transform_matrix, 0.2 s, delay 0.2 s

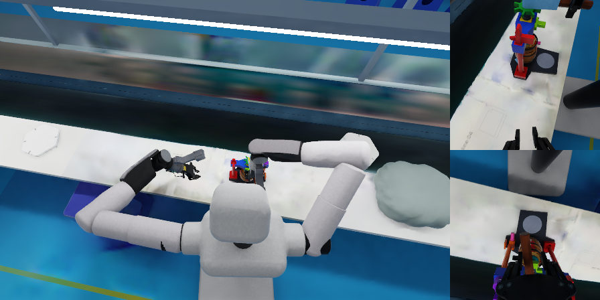R 308 -65 226, 0 0 -100, -6 100 0, 33. L 354 212 164, 12 -48 -87, -97 -24 -1, 23. Camera -113 34 1297, 47 3 -88, 2 -100 -2
right matrix: -0.998 -0.058 -0.003 0.308 -0.058 0.998 0.004 -0.065 0.003 0.004 -1.000 0.226; gripper: 0.033
left matrix: 0.200 -0.972 0.124 0.354 -0.842 -0.235 -0.485 0.212 0.500 -0.008 -0.866 0.164; gripper: 0.023

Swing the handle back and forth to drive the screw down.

right matrix: -0.891 0.454 0.000 0.342 0.454 0.891 -0.005 0.024 -0.002 -0.004 -1.000 0.223
left matrix: 0.199 -0.972 0.125 0.354 -0.842 -0.235 -0.486 0.212 0.501 -0.008 -0.865 0.164
